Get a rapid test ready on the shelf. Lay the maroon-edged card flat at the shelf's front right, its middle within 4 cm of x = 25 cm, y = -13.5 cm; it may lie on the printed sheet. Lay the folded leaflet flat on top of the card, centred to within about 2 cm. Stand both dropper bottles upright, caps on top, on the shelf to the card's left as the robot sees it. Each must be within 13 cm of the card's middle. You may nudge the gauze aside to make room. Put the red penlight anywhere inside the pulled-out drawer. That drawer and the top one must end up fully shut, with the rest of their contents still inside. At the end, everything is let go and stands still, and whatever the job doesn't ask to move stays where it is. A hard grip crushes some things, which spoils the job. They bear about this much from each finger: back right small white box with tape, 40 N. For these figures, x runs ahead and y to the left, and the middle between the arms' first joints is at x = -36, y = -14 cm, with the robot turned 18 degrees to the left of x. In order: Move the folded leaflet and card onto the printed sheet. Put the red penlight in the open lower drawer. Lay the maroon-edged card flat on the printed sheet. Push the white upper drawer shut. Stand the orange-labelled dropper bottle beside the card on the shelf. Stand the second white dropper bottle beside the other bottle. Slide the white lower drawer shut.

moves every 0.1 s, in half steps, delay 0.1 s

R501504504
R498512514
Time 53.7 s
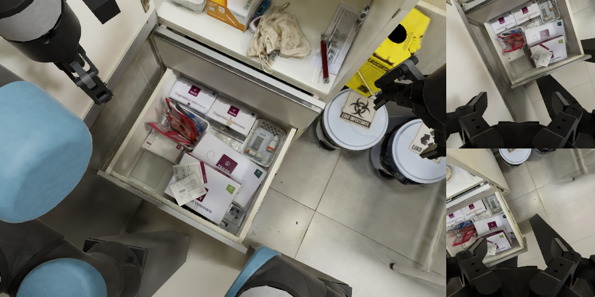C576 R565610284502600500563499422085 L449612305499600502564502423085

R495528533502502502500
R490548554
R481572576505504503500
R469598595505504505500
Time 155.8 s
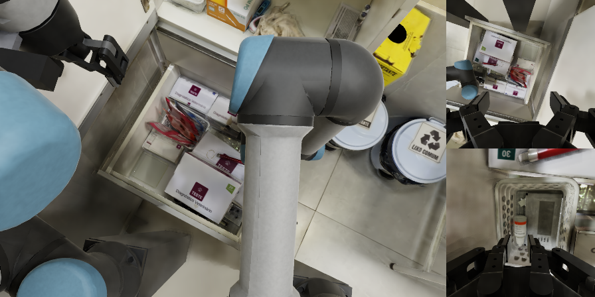C576 R540772324527596493415527545024 L451606303500600500402500518079

R503516492
R503510493
R503506495
R503504495
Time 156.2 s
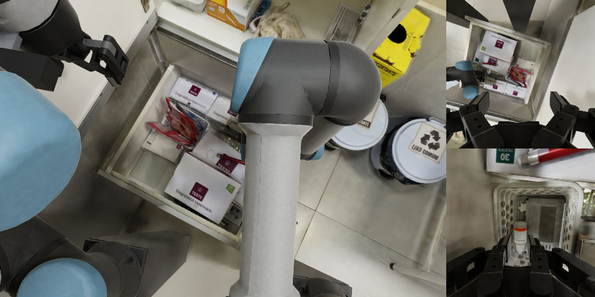C576 R540775323527596490415528545024 L451606303500600500402500518079

hold
hold
hold
hold
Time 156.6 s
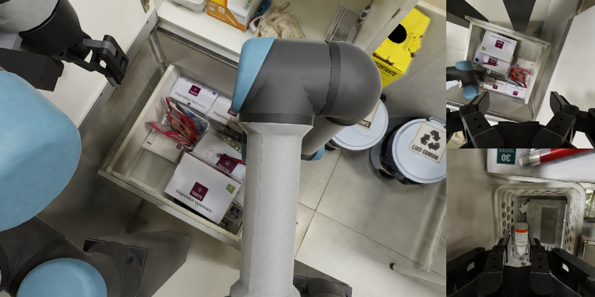C576 R540775323527596489415528545024 L451606303500600500402500518079

hold
R505508505500498498500
R509520509499498496500
R514528512497498494500
R518534512497500494500
R520536511497500494500
R520534511497500494500
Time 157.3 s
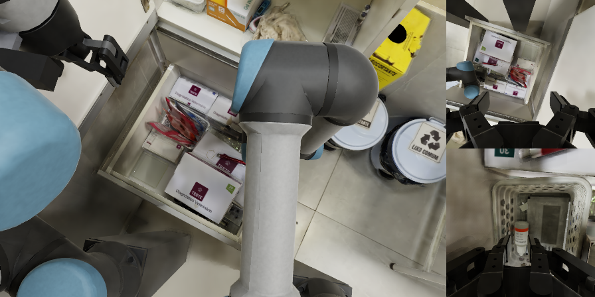C576 R542778324528595489416530544024 L451606303500600500402500518079

R518532512497500494500
R516528510497500494500
R516526510497500494500
R511520508
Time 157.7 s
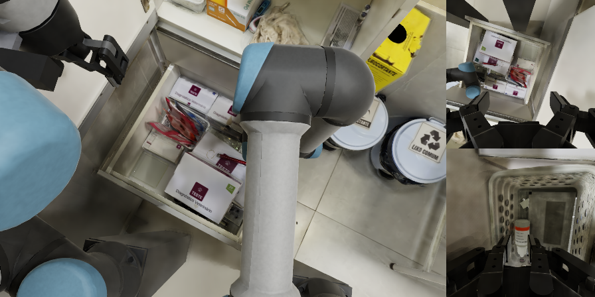C576 R544782325530595488416532544024 L451606303500600500402500518079

R509518505
R507518503
R504518501
R504518501498500498500
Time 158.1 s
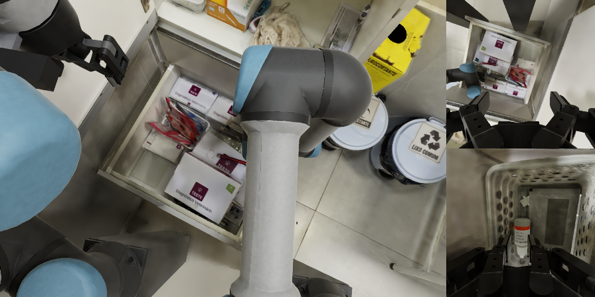C576 R545784325531594487417534544024 L451606303500600500402500518079

R502518502
R502516502
R502514500
R502512500
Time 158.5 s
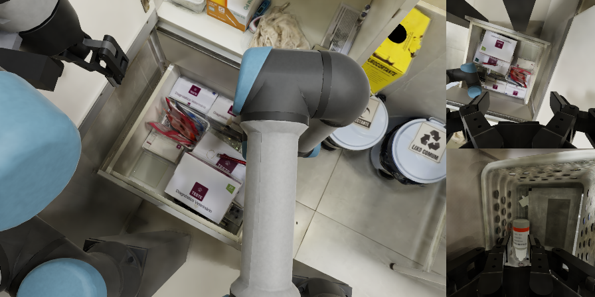C576 R545787325532594486417534544024 L451606303500600500402500518079

R502512500
R502510500500500498500
R502510502
R502508502
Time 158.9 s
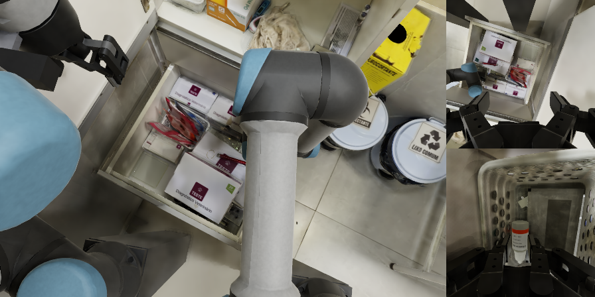C576 R545788325532594486417535544024 L451606303500600500402500518079

R500508502
R500506502
R500508502
R500508502
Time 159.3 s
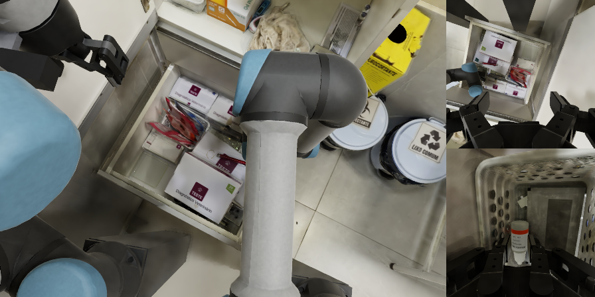C576 R545789325532594486417535544024 L451606303500600500402500518079

R500508502
R500508500
R500508500
R500508500
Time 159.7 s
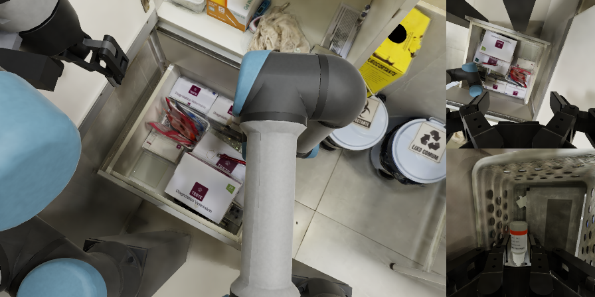C576 R545790325532594486417535544024 L451606303500600500402500518079

R500506502
R498504502
R498504500
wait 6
R498502498
R498500498
hold
hold
R498500498500498498476
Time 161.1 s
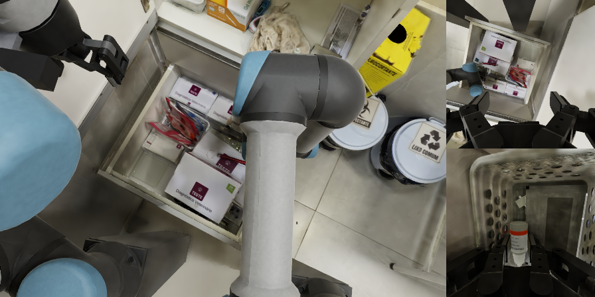C576 R546791326532594486417535544024 L451606303500600500402500518079

R498500498500498498476
R498500498500498498476
hold
R498500498500500500479
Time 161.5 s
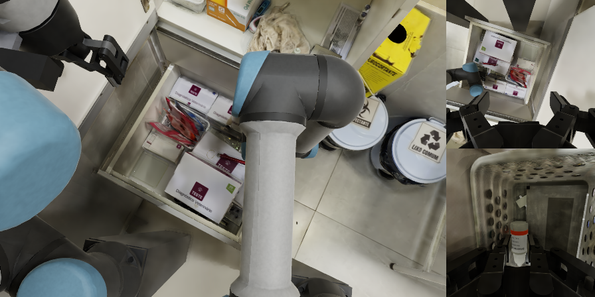C576 R546790326533593486417536544021 L451606303500600500402500518079

R498500498500500500479
R498502498500500500479
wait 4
R492482499503500508490
R484462500506500515490
R484462500506500515490
R488466504506500511490
R495476505505500507490
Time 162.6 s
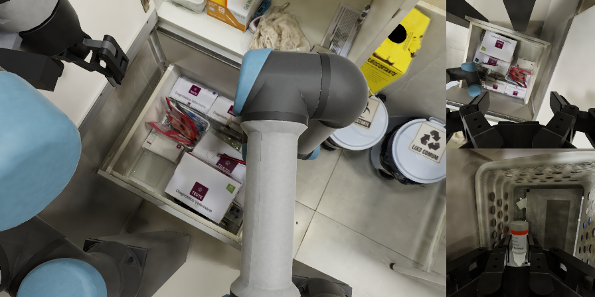C576 R544788325529595487416532544019 L451606303500600500402500518079

R497484507
R501488506
R501490508
R501492508
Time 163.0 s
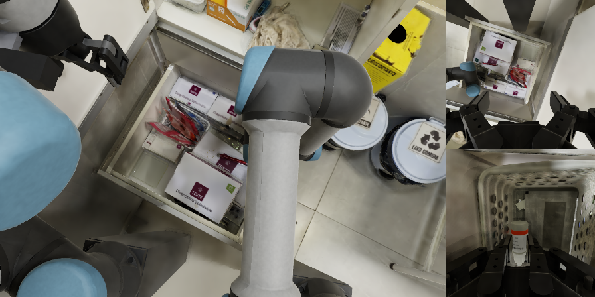C576 R543786325527596489415529545019 L451606303500600500402500518079

R501494506
R501498504
hold
hold
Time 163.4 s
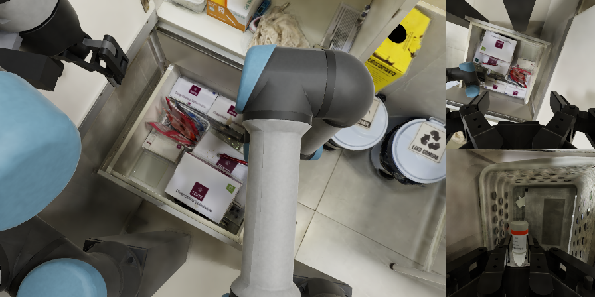C576 R543785326527596489415529545019 L451606303500600500402500518079

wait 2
R488506500501500510490
R476510501507500519490
R476510501507500519490
R480508499504500516490
R487508496501500510490
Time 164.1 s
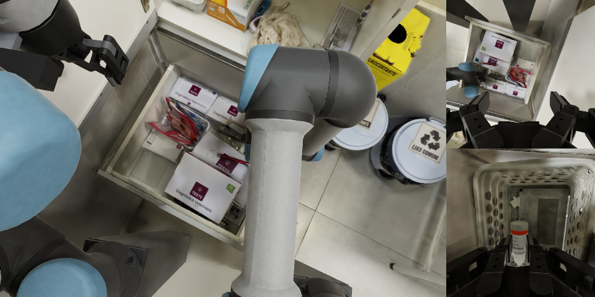C576 R542786326522597492414523545019 L451606303500600500402500518079

R493508495501500506514
R497508492501500504511
R499508492500500502511
R499510492498500500511
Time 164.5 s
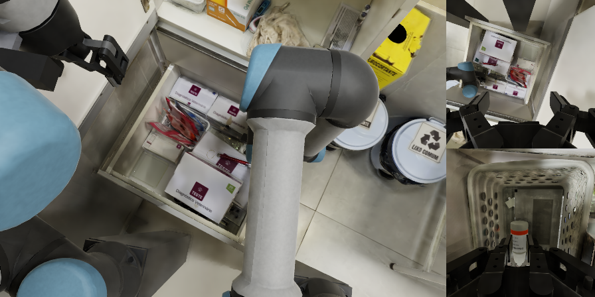C576 R541786327519598493413520546019 L451606303500600500402500518079

R501520492498500500510
R503528493
R504528497
R504522499
